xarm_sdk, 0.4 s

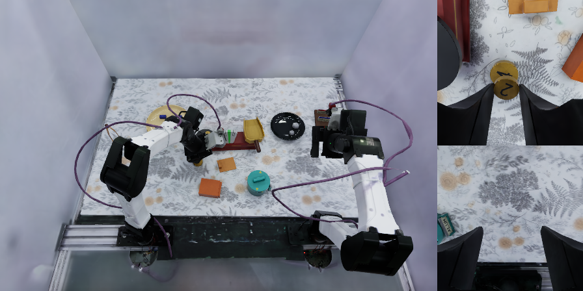R 244 -323 191, 57 0 -82, -2 -100 -1, 72. L 297 123 52, 4 -37 -93, -99 -16 2, 31. Camera -174 26 968, 50 1 -87, -1 -100 -2
right.set_servo_cartesian([243.7, -323.5, 190.6, -179.4, -34.9, -1.6])
right.set_gripper_position(666)
left.set_servo_cartesian([296.7, 123.1, 52.0, 179.0, -22.0, -80.5])
left.set_gripper_position(283)

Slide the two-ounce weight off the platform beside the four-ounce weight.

right.set_servo_cartesian([243.9, -323.5, 190.7, -179.3, -34.9, -1.6])
right.set_gripper_position(658)
left.set_servo_cartesian([299.1, 122.9, 55.0, 179.7, -22.2, -80.6])
left.set_gripper_position(4)
